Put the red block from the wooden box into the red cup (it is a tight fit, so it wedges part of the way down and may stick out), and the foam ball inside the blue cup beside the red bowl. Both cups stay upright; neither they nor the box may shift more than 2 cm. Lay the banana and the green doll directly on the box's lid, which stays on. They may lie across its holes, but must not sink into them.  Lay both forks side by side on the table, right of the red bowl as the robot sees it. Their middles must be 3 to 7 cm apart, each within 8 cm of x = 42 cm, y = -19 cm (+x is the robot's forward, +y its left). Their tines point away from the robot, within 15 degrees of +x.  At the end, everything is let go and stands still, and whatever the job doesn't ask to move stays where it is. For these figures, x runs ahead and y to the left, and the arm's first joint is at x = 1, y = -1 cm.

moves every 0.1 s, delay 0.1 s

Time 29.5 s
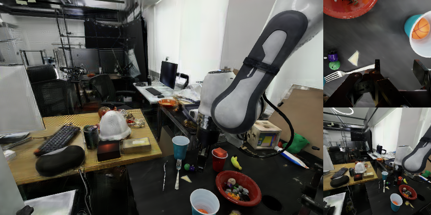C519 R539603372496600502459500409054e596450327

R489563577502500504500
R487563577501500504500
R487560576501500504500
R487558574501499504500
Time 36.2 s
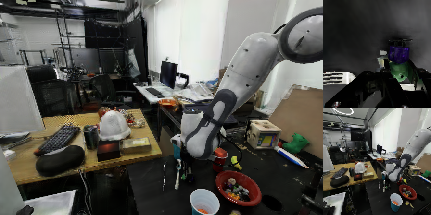C519 R531645398499600500500500400030e585491351

R501501497500500499485
R501501498500500499485
R501501498
R501501498
R501501498
R501501498
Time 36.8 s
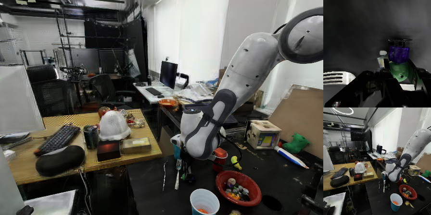C519 R531645398500600500500500400030e585490351

R501501498
R501501498
R501501498
R506488496
R510476495
R521451493500504499490
R531426493500507500490
R546408502501513500490
R559400508500517500490
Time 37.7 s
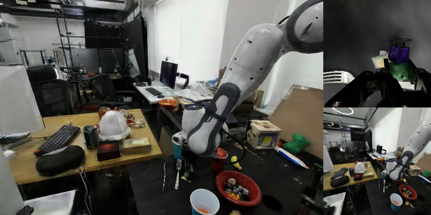C519 R533640396501600499498499400030e586486350

R575410519500522501490
R585425528499525501490
R590443537499527502490
R590456543499529502490
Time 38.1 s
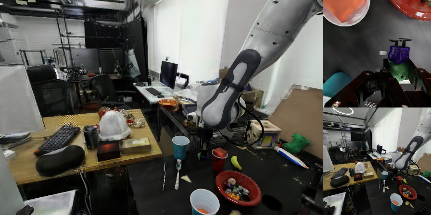C519 R552616404502600501477501403030e597463348

R586464547499530502490
R583467548499531503490
R579468549500532503490
R577468550500533503490
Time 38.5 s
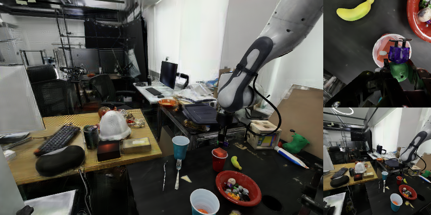C519 R578608419503600500450501413030e609456351

R576468550500533503490
R574468552501533503490
R573468555501533503490
R573469556501533503490
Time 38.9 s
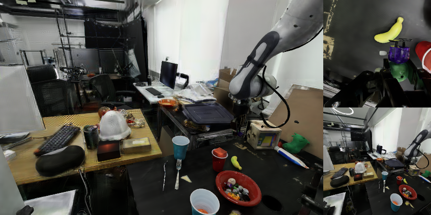C519 R602602434503600499425502434030e617454355

R573470557501532504490
R573472558501531504490
R574474560501530503490
R574477562501529503490
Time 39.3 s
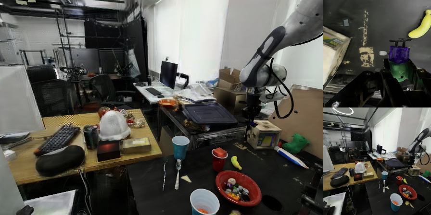C519 R625594448503600499408502461030e625454359

R574488564502527502490
R574497565502525502490
R559527554502521502490
R543552543502518502490
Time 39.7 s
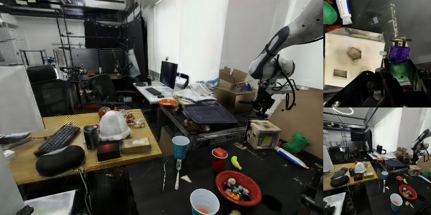C519 R648589464502600499401502486030e632460366

R523560529501512502490
R508557521502507503490
R500537518503504503490
R500518518505503503490
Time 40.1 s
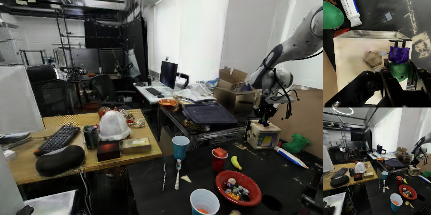C519 R656606468503600496400503497030e635474374

R502504518505502503490
R503497517505502504490
R503497515505502504490
R503499512504502504490
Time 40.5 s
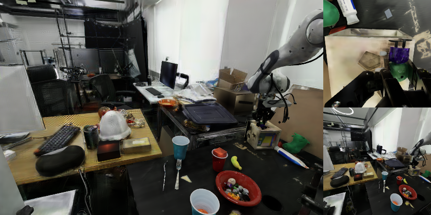C519 R656610469503600496400503497030e634478376

R503499511504502504490
R503498511504502504490
R503497510504502504490
R503497510504502503490
R503498510504502503490
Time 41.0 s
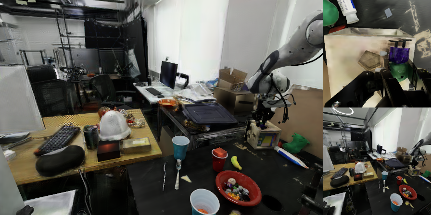C519 R656610470503600496400503498030e635479376

R503498509504501503490
R503498507503500502490
R502499504
hold
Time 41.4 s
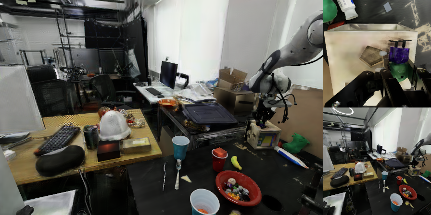C519 R657610472500600499400500500030e636479376

hold
R498500499
hold
hold
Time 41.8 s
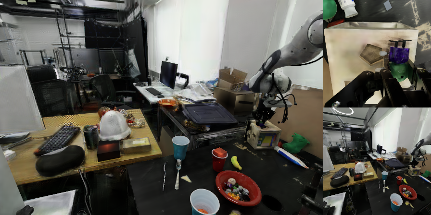C519 R657610473500600500400500499030e637479376

hold
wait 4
R500499499500500500516
R500500499500500500516
R500499499500500500516
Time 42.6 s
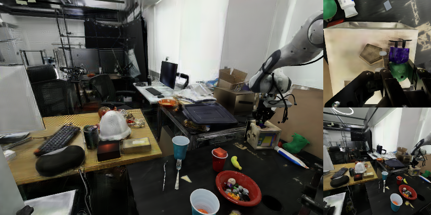C519 R656610473500600500400500499034e637479376

R500499499500500500508
R500487499
R500474499
R488461488498501500500
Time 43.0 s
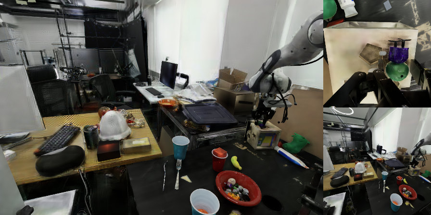C519 R656609473500600500400500499046e636478376

R475451475496502500500
R457471456493503500500
R443494443491504499500
R438518434489505499500
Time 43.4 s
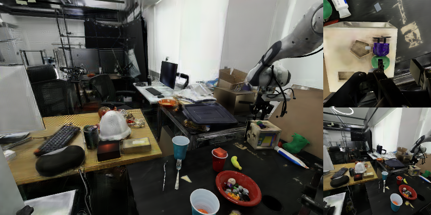C519 R648600470499600500400499499046e633471372

R439533433488505498500
R441539437489506498508
R442540442490507499508
R443541446491507499506
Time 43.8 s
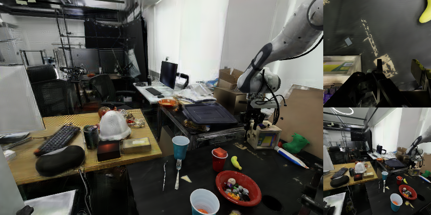C519 R628609451499599488400499502051e623469369

R442543449491507499500
R446545453493506499500
R448547456494506499500
R464543468496505499500
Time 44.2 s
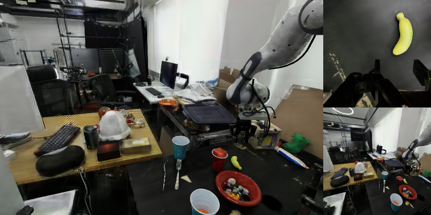C519 R609622435498598479400499506054e615473367

R479539478497504499500
R492525491499504499500
R498514500499503500500
R499505505500503500500
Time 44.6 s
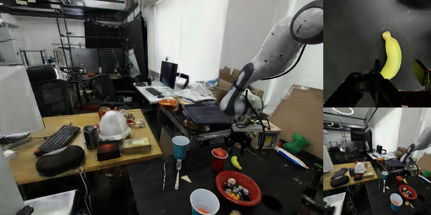C519 R602632427499597476400501507054e611478368

R497501507500503501500
R498501506500503501500
R498501505500503501500
R499502504
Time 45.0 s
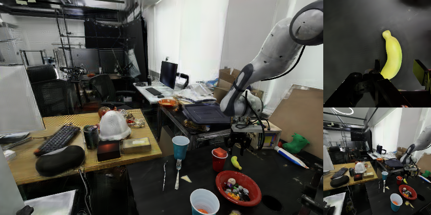C519 R602633427499597476400501508054e611479368

R498502502
R498502500
R499502499
hold
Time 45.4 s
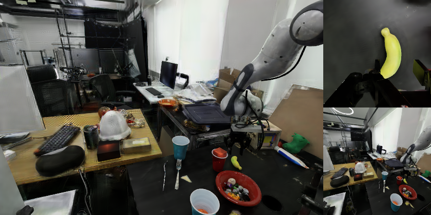C519 R602633428497597476401500511054e612479369

hold
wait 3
R500507498
R500516496
R500524494
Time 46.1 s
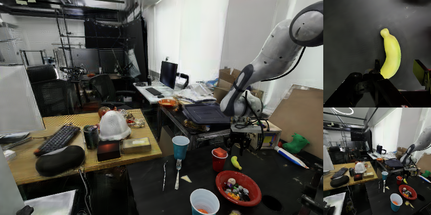C519 R601634428497597476401500511054e612480369

R499531494
R500529496
R499525498
R499517501
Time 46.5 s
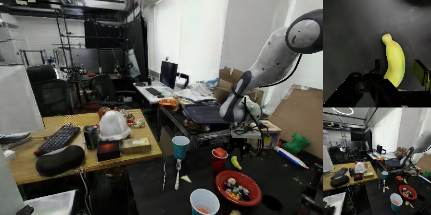C519 R602641425498597475400500510054e611485370

R498510503
R498505504
R499502504
R499501503
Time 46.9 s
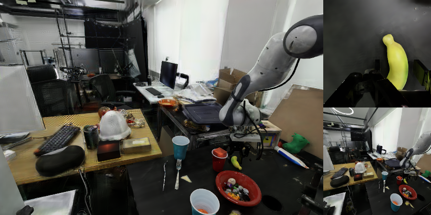C519 R601645425498597475400501510054e611488371

R499501502
R499502501501500500460
R500502500500500500460
R500502500500500500463
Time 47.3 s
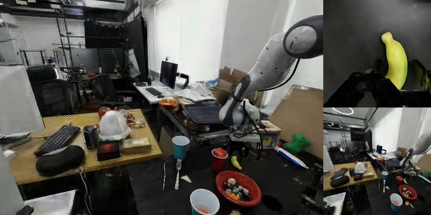C519 R601645425498597476401500511046e611488371

R500501500500500500473
R500500500500499500482
R500500500500499500488
R500500500500499500488
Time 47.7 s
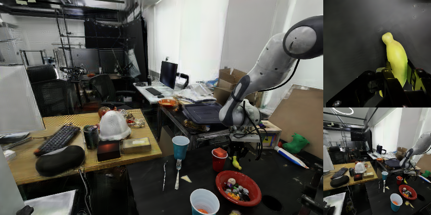C519 R601645425497597476401500511026e611487371

R501500500500499500488
R501487500
R500474500
R505448502
R510423503
R528410509
R543405512497497498490
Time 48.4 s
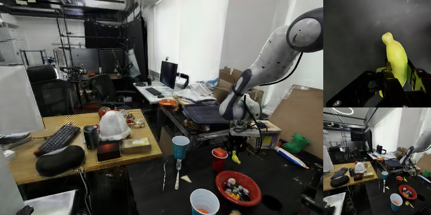C519 R601636430496598478401498511026e613482370

R560415518497496498490
R570428523496495498490
R576440526496495499490
R578448530496495499490
